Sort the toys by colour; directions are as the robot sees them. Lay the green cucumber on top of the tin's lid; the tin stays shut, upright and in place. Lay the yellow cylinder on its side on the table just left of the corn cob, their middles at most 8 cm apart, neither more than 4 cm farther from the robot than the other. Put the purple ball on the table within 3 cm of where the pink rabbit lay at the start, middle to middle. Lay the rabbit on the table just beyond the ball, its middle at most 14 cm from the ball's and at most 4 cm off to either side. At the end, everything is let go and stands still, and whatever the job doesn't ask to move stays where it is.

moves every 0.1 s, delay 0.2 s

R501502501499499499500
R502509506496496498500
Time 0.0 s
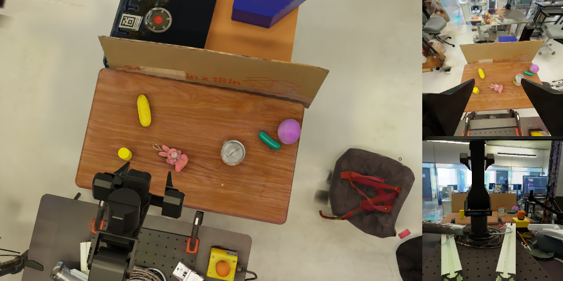C582 R466765273518565574597500477086

R504519512492493496500
R505529516488489494500
R507537518485485493500
R508544519483482493500
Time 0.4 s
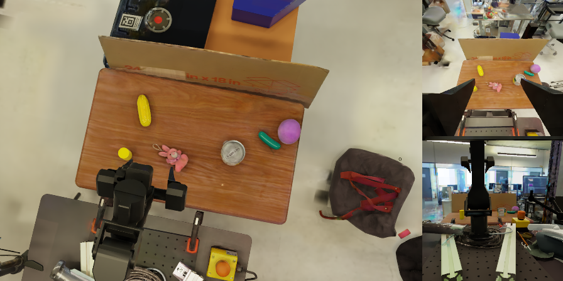C582 R468774278514573567599492488086

R510550519482480493500
R510554517483478494500
R510558514483476496500
R509558511484476499500
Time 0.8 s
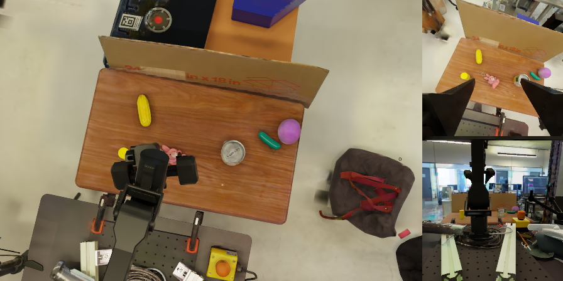C582 R471792283505586551598485516086

R508556507486477501500
R507552504489479502500
R505547501491481502500
R503539500493485503500
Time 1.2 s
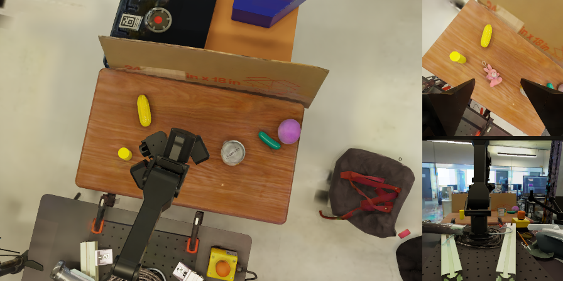C582 R475817286488594531586494551086

R502529499495489503500
R501518499497493502500
R501506500500497501500
hold
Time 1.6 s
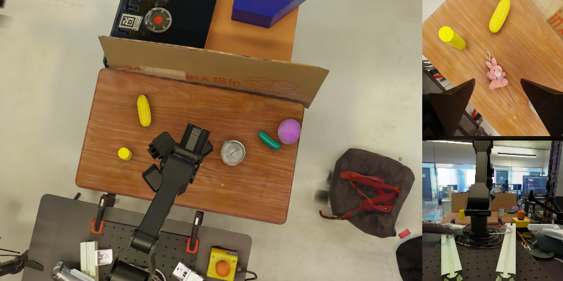C582 R475827285481596523579501562086

hold
hold
hold
R499506501500500500486
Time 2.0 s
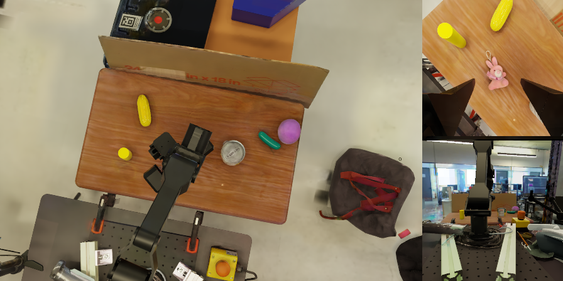C582 R475828285481595523578501563086

R499511501500500500486
R498515502500499500495
R498515502501499500505
R498515502
R499515502
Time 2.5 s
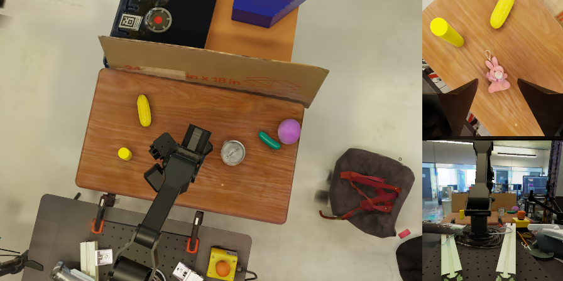C582 R474833286481595524578500563072

R498514503
R498514503
R499509501
R500508501500500500486
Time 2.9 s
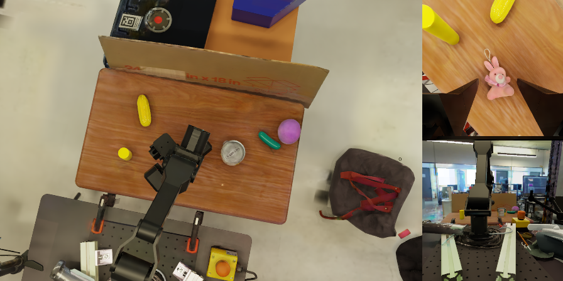C582 R474839287481595524578500563072

R499510502500500500486
R499508502
R499503500500500500462
R500500500500500500460
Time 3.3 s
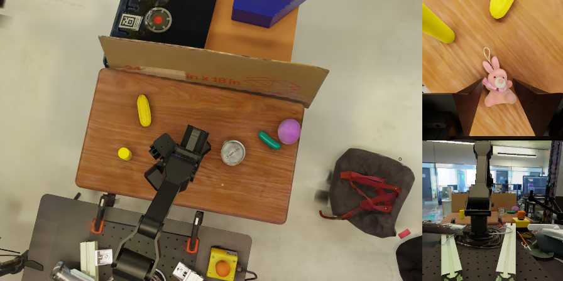C582 R473842287481595524577500563059

R500500500500500500474
R500500500500500500495
hold
hold
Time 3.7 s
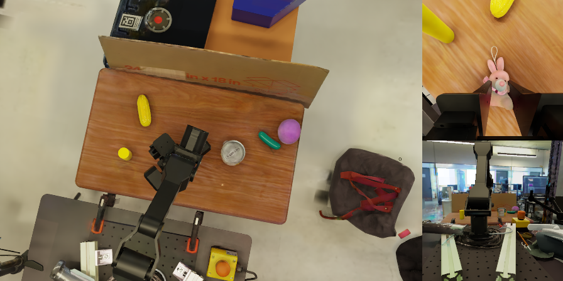C582 R473842287481595524578500563021

R500500500500500500505
R500493500
R500486500
R501478508500508500500
R503474516501517500500
R502483512501513500500
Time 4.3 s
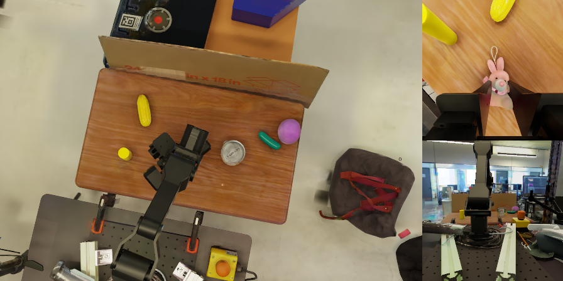C582 R474836289482595525582500558022

R502495504500504500500
hold
hold
hold
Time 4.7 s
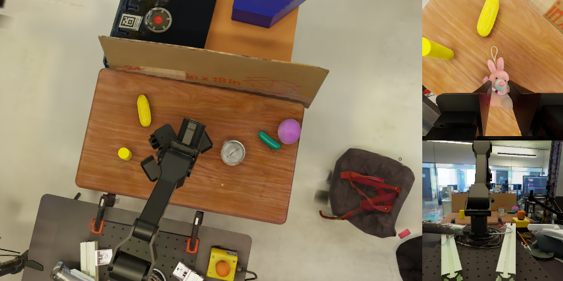C582 R474833291485595526586500551022

hold
R501501505500503501500
R504502517500509501500
R507505530499516500500
R509507539499520500500
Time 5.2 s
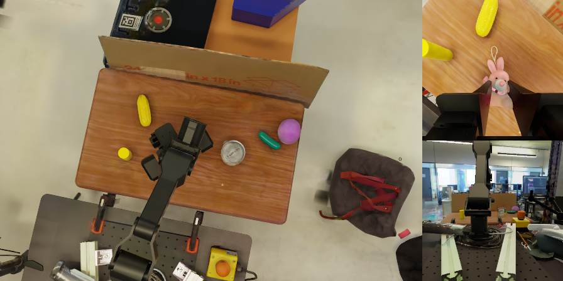C582 R476834296486595528590500544022

R508509540500521501500
R506509534501519502500
R504507522501513501500
R501503509500505500500
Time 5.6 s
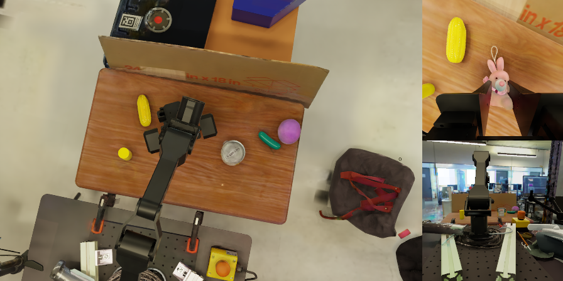C582 R478837309493595530598500520022

hold
hold
hold
hold
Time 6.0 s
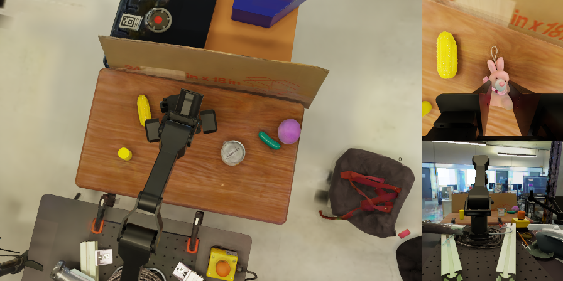C582 R479838311495595530599500516022

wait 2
R501506500
R500511501
R500509501
R500505500
R501502500500500500538
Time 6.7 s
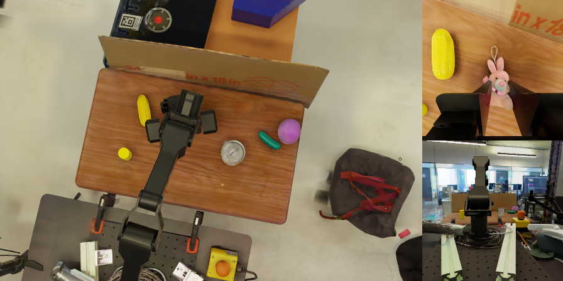C582 R479841311495595530599500516022

R500501500500500500538
R500499500500500500526
R500497499
R500491498
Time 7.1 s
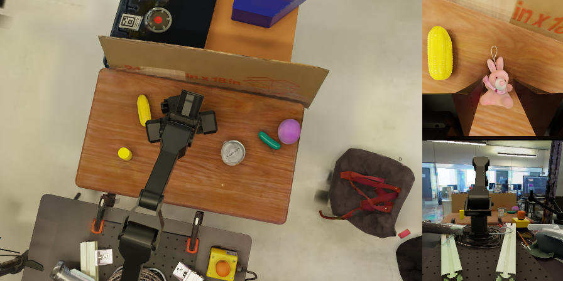C582 R479841311495595530599500516061

R500485497
R501477495
R501470494
R510469493502509500525
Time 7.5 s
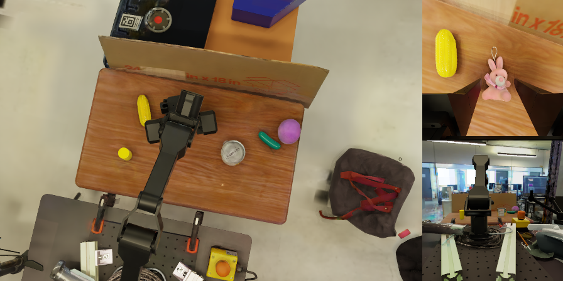C582 R479836310495595530599500516061

R518470494503517500525
R513484496501513500513
R504494499500504500500
hold
